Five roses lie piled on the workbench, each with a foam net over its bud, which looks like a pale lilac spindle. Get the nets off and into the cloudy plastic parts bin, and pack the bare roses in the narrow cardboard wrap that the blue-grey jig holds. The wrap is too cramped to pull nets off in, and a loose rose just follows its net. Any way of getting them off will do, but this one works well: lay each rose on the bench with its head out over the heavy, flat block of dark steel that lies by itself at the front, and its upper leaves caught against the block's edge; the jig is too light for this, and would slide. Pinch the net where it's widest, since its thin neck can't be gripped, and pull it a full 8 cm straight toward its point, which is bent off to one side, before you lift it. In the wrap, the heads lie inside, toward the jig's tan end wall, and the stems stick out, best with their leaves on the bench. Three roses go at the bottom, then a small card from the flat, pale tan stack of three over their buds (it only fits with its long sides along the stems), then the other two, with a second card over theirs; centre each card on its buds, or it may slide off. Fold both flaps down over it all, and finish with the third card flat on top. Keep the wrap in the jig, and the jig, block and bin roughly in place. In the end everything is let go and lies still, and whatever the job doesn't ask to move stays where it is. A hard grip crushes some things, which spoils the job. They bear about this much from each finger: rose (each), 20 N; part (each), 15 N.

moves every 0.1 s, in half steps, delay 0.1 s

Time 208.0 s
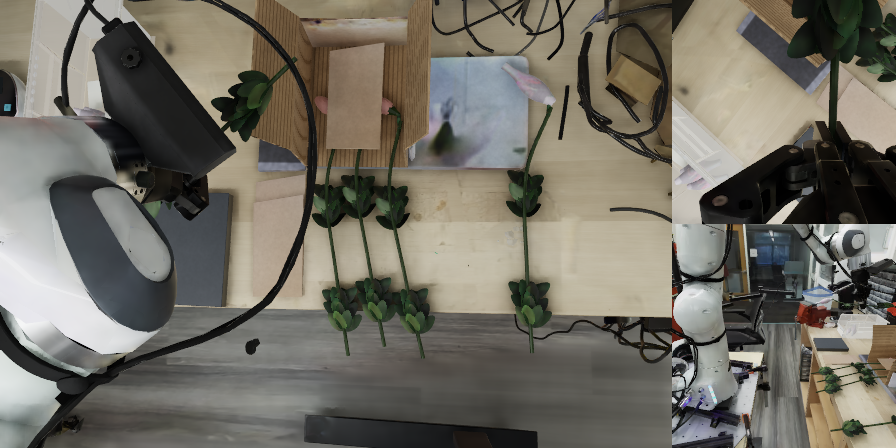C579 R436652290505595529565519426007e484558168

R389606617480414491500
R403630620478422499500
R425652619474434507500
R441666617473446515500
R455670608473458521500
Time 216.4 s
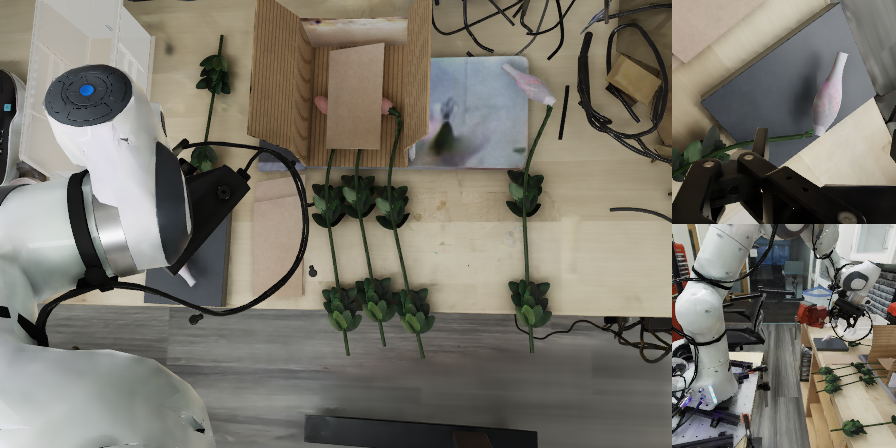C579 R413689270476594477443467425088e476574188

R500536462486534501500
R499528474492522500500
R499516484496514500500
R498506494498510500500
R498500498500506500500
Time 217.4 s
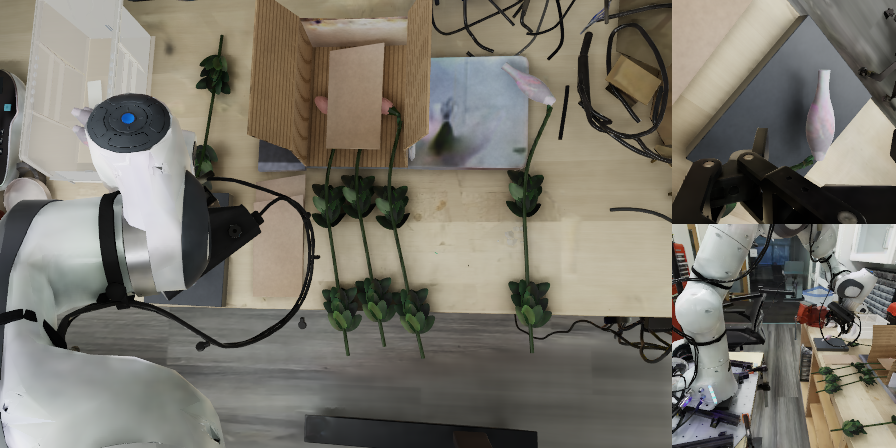C579 R413695264472592475431462439088e476573187

hold
hold
hold
hold
hold
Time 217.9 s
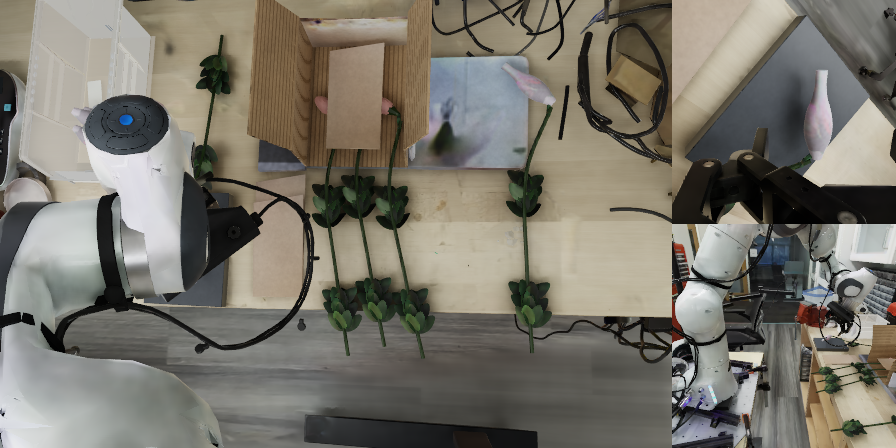C579 R413694264471593475431462439088e476573187

hold
R488522501
R476540501
R474542503
R472552503
R472554505
R474552507
R476542509
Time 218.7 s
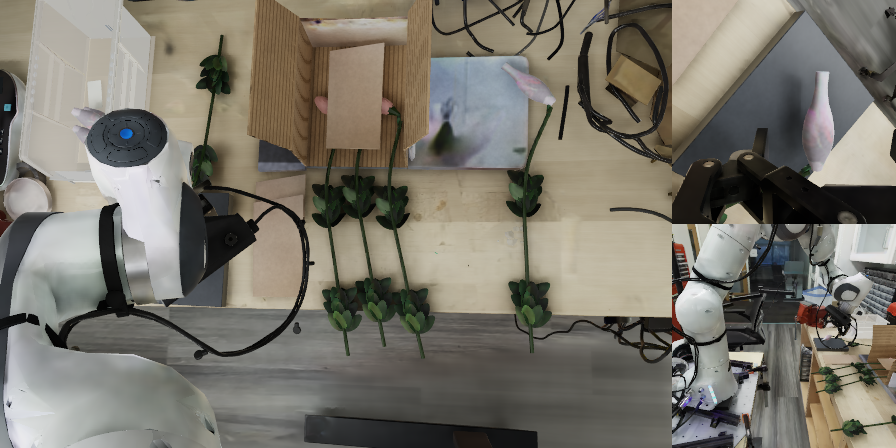C579 R410701262472593475431462439088e475575189

R478538509
R480532509
R480530511
R480530511
R482530511
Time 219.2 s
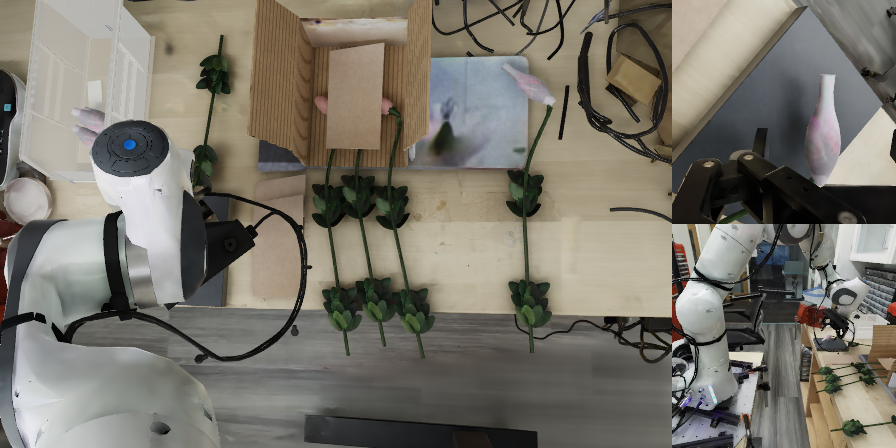C579 R409705261472593475431462439088e474577190

R482530509
R482528509
R484524511
R485520513
R487516513
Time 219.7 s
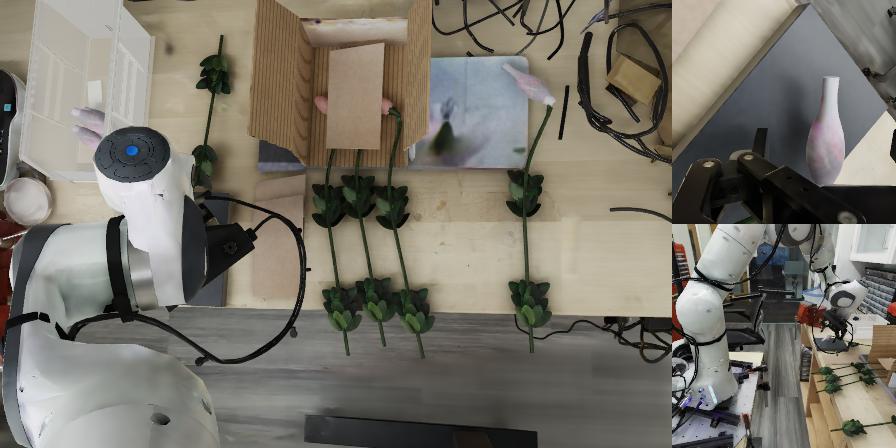C579 R408707261472593475431462439088e473578191

R487514513
R487512513500500500460
R487512513500500500460
R489512513500500500460
R492510510500500500460
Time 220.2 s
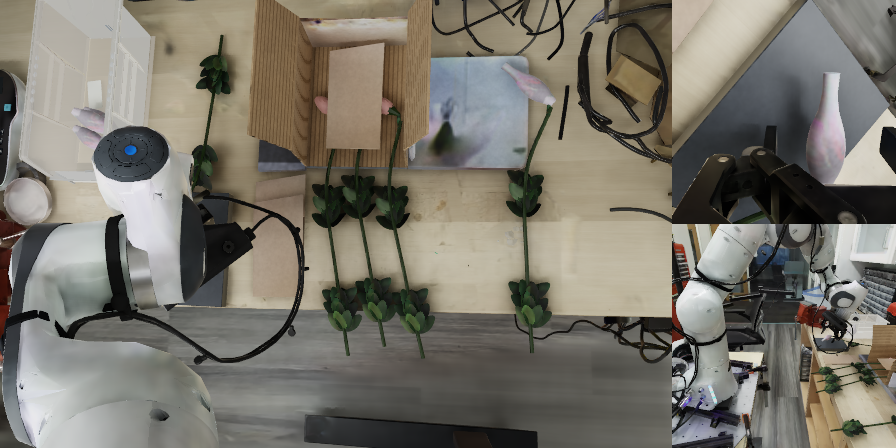C579 R406708261471592475431462439072e473579191

R498508508500500500463
R502502504500500500472
R504498502500500500482
R504496498500500500491
R504496498
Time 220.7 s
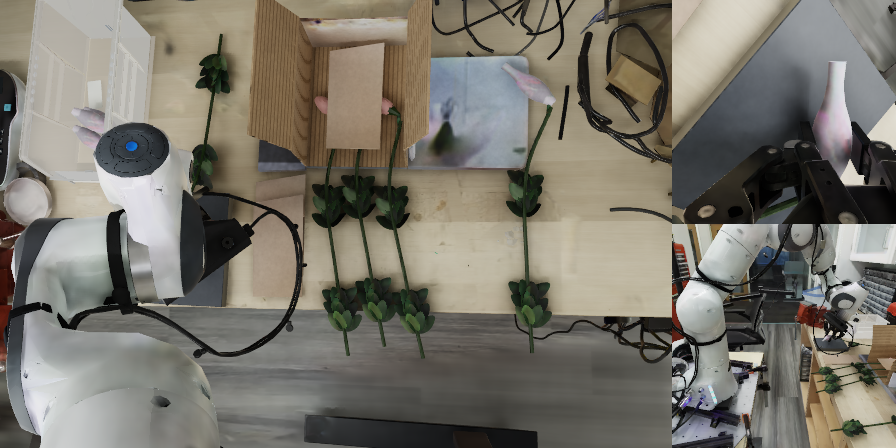C579 R406710263471592475430462439029e472581193

R504496496
R504496496
R504496496
R504496496
R504496496
R502496496
R502496496
R502496496
R502496496
R502498494
R504498494
R504498494
R502498496
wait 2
R500502500500498500540
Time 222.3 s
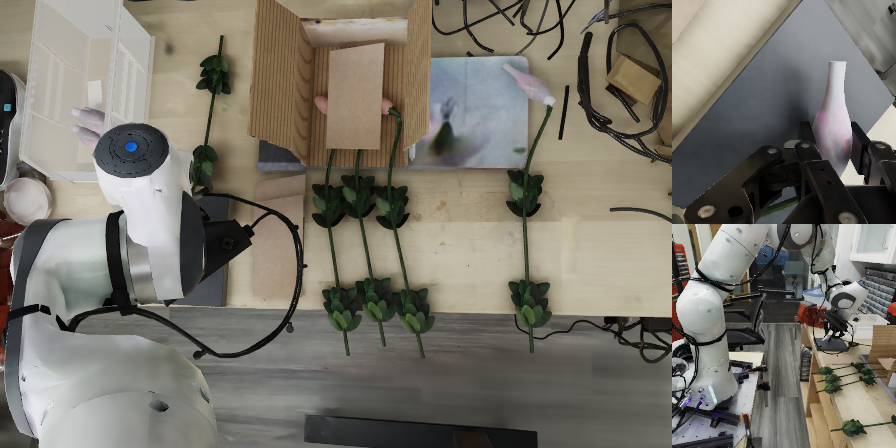C579 R406709262471592475430462439029e472581192

R500502500500498500540
R500502500500498500540
R500502502500500500540
R500502502500500500539
R500502502500500500530
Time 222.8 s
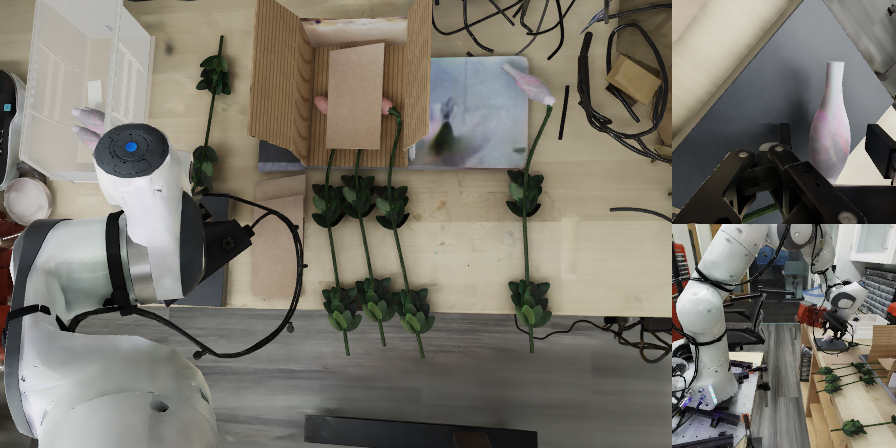C579 R406709262471592475431462439067e472580192

R500502502500500500521
R498502502500500500512
R498502502
hold
hold
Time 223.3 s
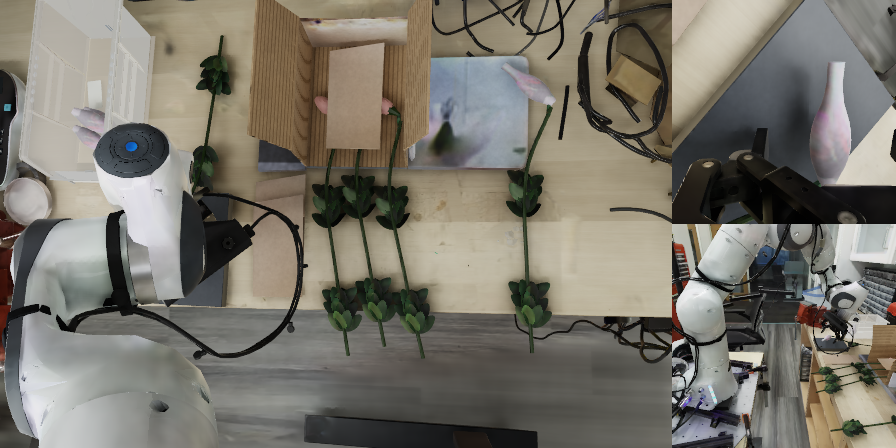C579 R406709262471592475431462439088e472580192

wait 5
R500502500
R502502498
R502502498500500500460
R502502498500500500460
R502502498500500500460
R502502498500500500460
R502502498500500500462
